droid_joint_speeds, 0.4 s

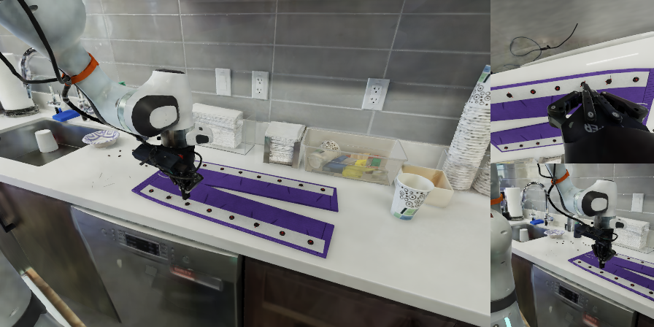R joints -5 -4 4 -149 1 146 -1, 435 -2 43, 0 0 -100, 1 100 0, 1. Camera 28 -467 481, 74 47 -49, 55 -84 1

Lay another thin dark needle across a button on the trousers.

[-0.01, 0.07, 0.02, -0.01, 0.00, 0.08, 0.01, 1.00]
